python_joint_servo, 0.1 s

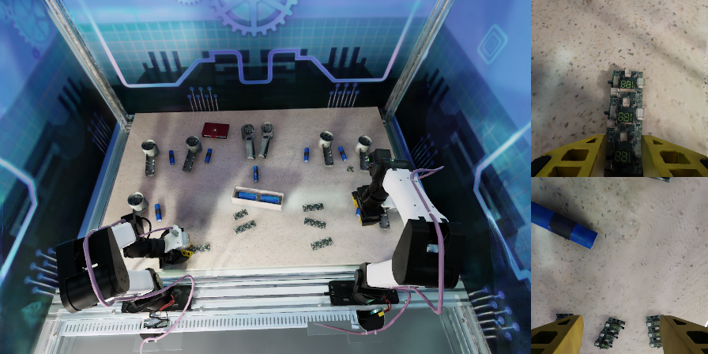R joints -7 80 56 -66 -4 77, 223 -321 93, 1 7 -100, -99 -10 -1, 51. L joints 21 78 19 -42 48 102, 146 229 15, 15 -74 -65, -97 -22 3, 25. Camera -147 -8 901, 54 -2 -84, -3 -100 0
right.servo_j([-0.129, 1.396, 0.982, -1.153, -0.072, 1.346])
right.gripper.move(0.051)
left.servo_j([0.375, 1.353, 0.327, -0.725, 0.844, 1.780])
left.gripper.move(0.025)

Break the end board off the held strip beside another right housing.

right.servo_j([0.176, 1.464, 1.075, -1.180, -0.145, 1.580])
right.gripper.move(0.052)
left.servo_j([0.360, 1.129, 0.442, -0.984, 0.840, 1.590])
left.gripper.move(0.017)
